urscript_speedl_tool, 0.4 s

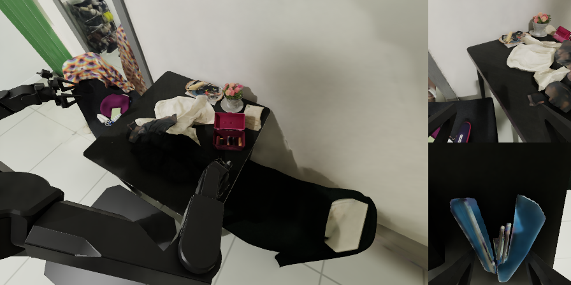R -5 784 249, -10 99 -4, 78 6 -62, 56. L -620 597 642, 80 34 49, 52 0 -85, 92. Camera 805, 0 85 52, 100 0 0

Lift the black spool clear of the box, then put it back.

speedl(in_tool([0.003, 0.000, -0.101, -0.01, -0.01, -0.10]), a=5) # right
rq_move(112) # right
speedl(in_tool([0.000, 0.000, 0.000, 0.00, 0.00, 0.00]), a=5) # left
rq_move(17) # left
